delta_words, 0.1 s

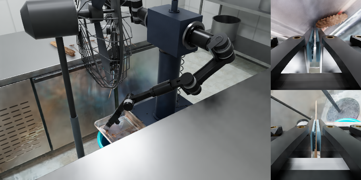R -126 781 1276, 5 61 -79, -66 61 44, 1. L -208 1173 1243, -51 85 13, -29 -3 -96, 3. Camera 1522, 0 56 83, 100 0 0

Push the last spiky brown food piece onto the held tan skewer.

R tipaway 0 close 1 L right 3 away 1 tipright 1 open 1
